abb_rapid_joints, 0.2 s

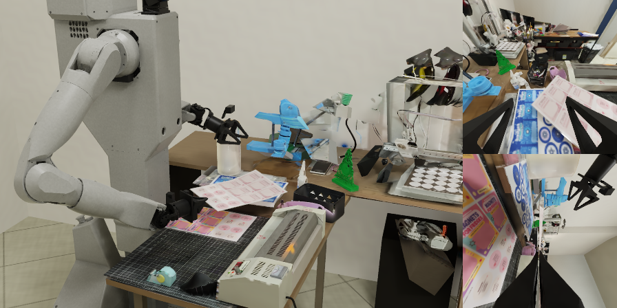R joints 9 -51 55 107 72 6 -30, 270 -23 112, 45 89 -1, 3 0 100, 2. L joints -52 4 4 -143 6 22 1, 319 240 265, 93 -3 -37, -3 -100 1, 89. Camera 955 -1659 933, -32 88 -34, 94 34 0
T_ROB_R: MoveAbsJ [9.2,-51.2,55.3,107.0,71.7,6.1,-30.1], vmax, fine, tool0;
T_ROB_R: g_MoveTo 1.8;
T_ROB_L: MoveAbsJ [-52.4,4.2,4.3,-143.0,6.2,22.5,0.8], vmax, fine, tool0;
T_ROB_L: g_MoveTo 89.3;

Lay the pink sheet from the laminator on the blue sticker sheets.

T_ROB_R: MoveAbsJ [1.9,-46.7,58.7,103.1,76.0,16.6,-29.6], vmax, fine, tool0;
T_ROB_R: g_MoveTo 0.0;
T_ROB_L: g_MoveTo 89.1;
